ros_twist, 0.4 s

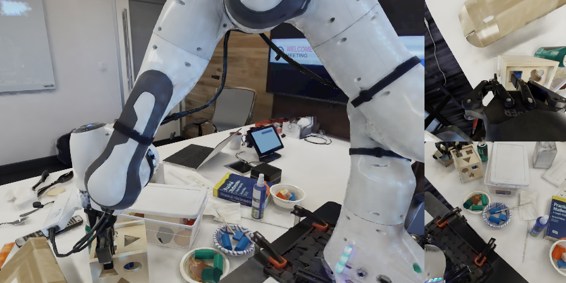R 438 387 135, -1 -1 -100, 90 -44 0, 44. Camera -105 556 632, 69 -65 -33, -68 -74 3

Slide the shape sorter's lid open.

twist: {linear: {x: 0.043, y: -0.009, z: 0.073}, angular: {x: -0.02, y: -0.13, z: 0.02}}
gripper: {position: 0.032}
